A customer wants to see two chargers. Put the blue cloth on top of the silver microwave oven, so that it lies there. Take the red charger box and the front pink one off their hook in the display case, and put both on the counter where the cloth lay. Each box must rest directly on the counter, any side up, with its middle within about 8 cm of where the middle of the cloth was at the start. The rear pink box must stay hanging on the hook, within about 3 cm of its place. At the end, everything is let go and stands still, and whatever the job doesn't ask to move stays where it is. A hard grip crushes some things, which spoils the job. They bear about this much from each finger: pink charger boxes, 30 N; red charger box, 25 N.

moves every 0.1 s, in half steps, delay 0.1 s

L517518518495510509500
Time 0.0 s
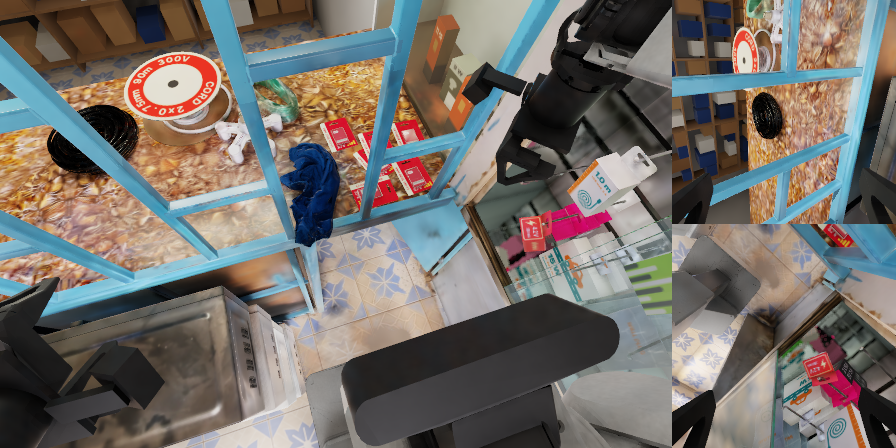C565 R564595321502600503550496586089e603502226 L436581261484559579522580445089e383617162

L533534534491518516500
L532534531491518514500
L534536530491518516500
L535538536490520518500e485476539
L532534531491518516500e485476539
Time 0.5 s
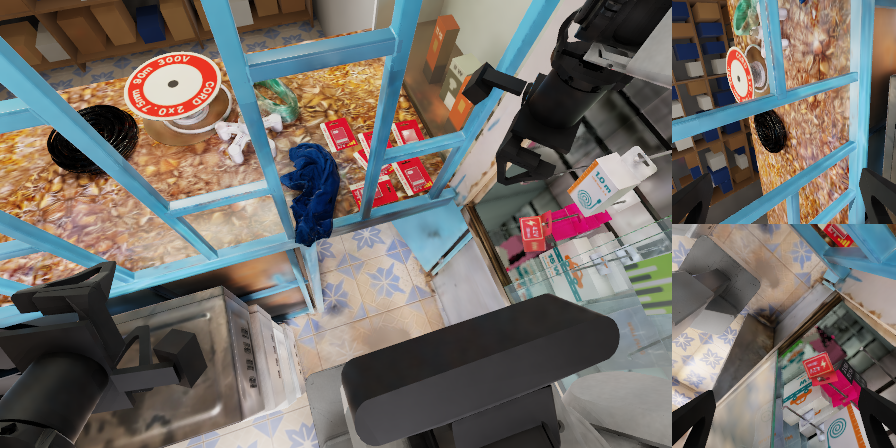C565 R564595321502600503550496586089e603502226 L443591269488564576504577436089e381613167

L537528535492520518500e487466542
L540524540495522522500
L533526534493518517500
L532536531489518515500
L536538539490520518500
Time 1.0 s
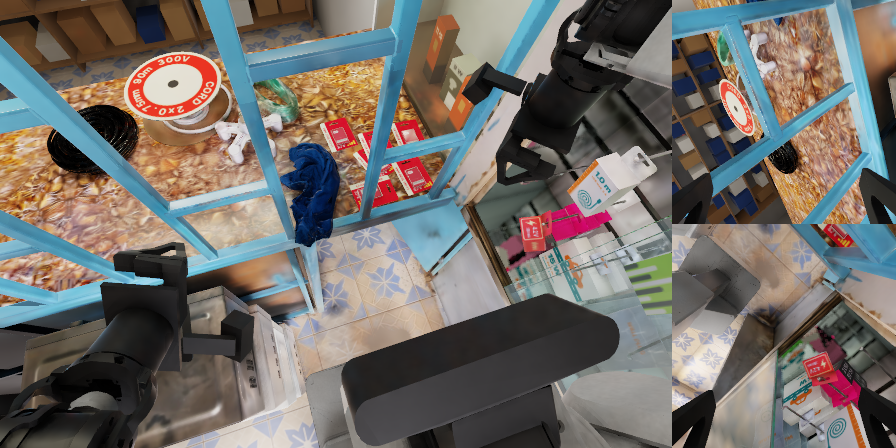C565 R564595321502600503550496586089e603502226 L451598277491568573482571432089e379604177

L531534533491518514500
L536536531491518516500
L536538537490520518500
L533534534491518516500
L533536534489518515500
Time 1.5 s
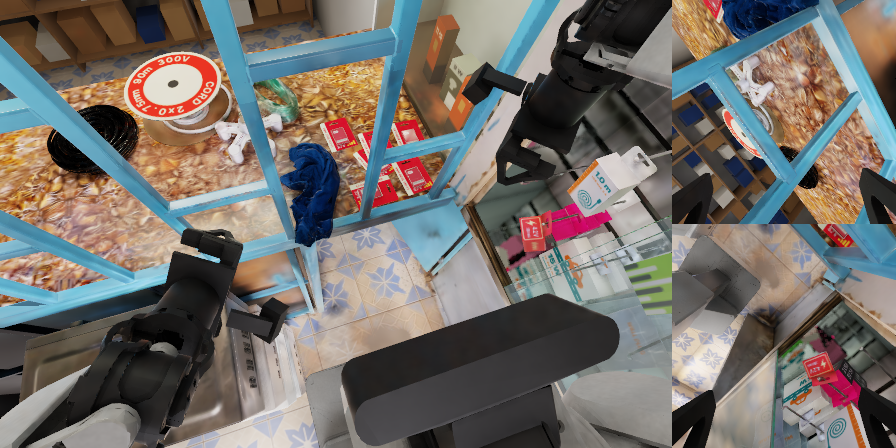C565 R564595321502600503550496586089e603502226 L460608285492573568461561431089e377594188

L535538541490520518500e506434559
L533534534491518514500e509436551
L539528536492522518500e515428559
L542524545493524521500
L534526538494518517500
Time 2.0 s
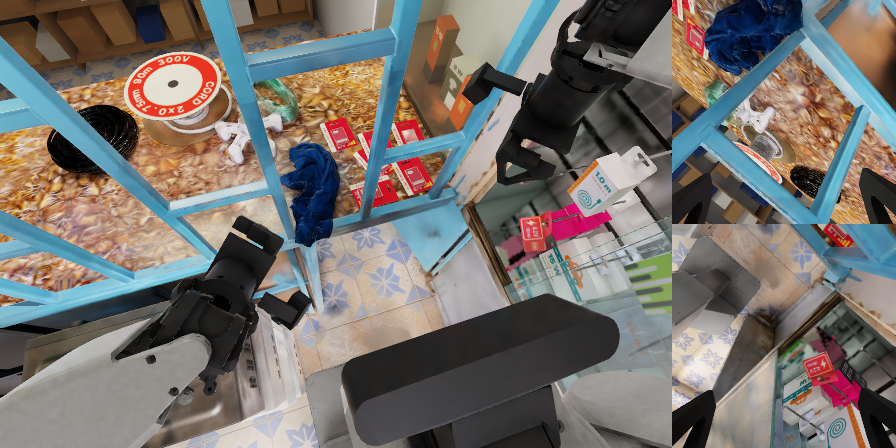C565 R564595321502600503550496586089e603502226 L468616294493576564443550434089e379581202

L535538534491518516500
L538542538488522517500e530432575
L533534536491518516500e532432563
L535528536492518518500e539432569
L543528543492522518500
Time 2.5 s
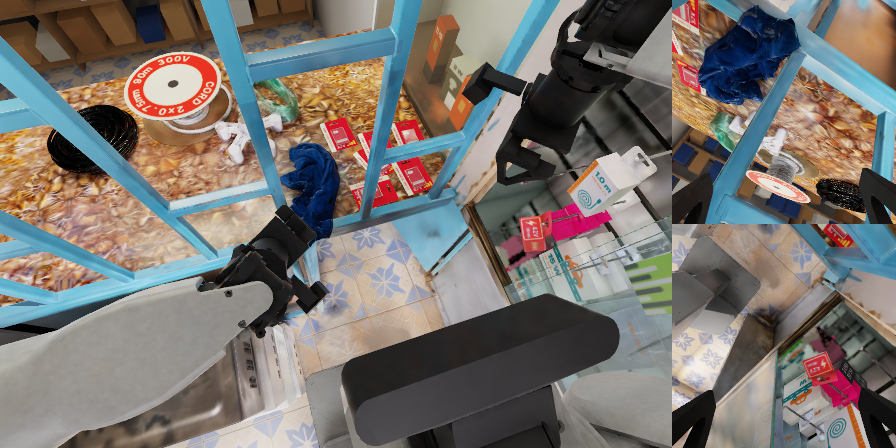C565 R564595321502600503550496586089e603502226 L475626301491581558428535440089e386568219

L535530536491518516500
L535538534491520516500e548446572
L540542540490522518500e558442575
L533532536493518517500
L542528541493520517500e563450573
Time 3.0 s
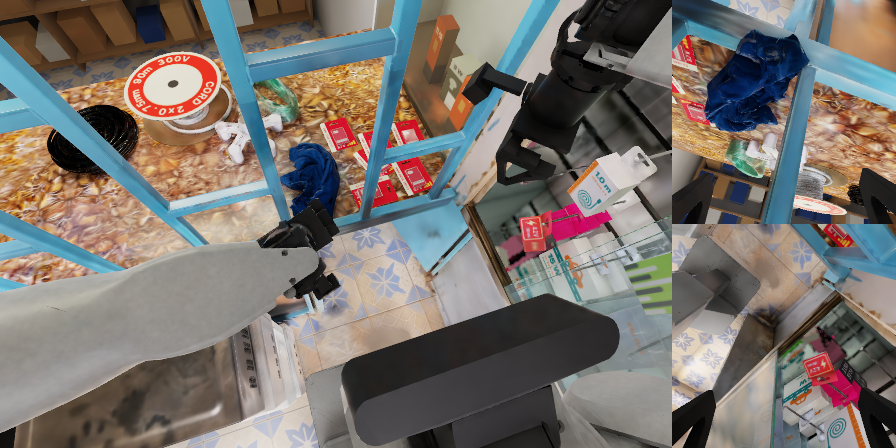C565 R564595321502600503550496586089e603502226 L482634308489584553417521449089e395557233

L538538538491520516500e566452570
L535536534491518516500e567456566
L527518521494512511500
L520512517496508507500
L517514518496508505500
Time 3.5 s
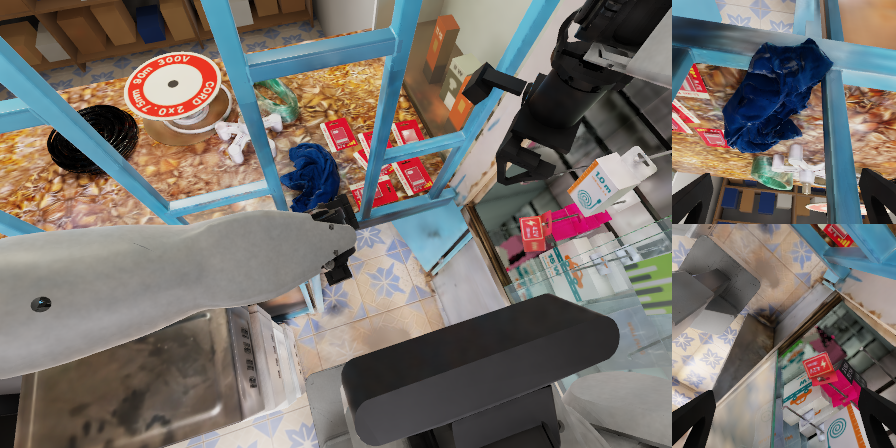C565 R564595321502600503550496586089e603502226 L489641316486585550408508460089e409547248

L519516521496508505500e545468525
L517516514496508505500e546464521
L513506513498506508500
L516498516501508504500
L512506514499506504500
